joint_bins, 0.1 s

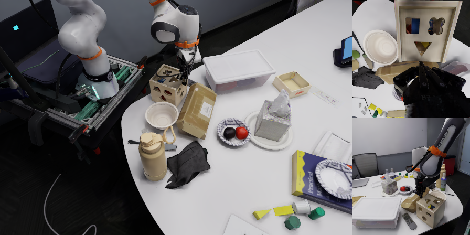R joints 13 -4 7 -156 0 153 20, 379 135 132, -1 0 -100, 3 100 0, 0. Camera 662 -571 834, -26 56 -79, 91 42 0

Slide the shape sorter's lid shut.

128 128 128 129 128 127 128 0
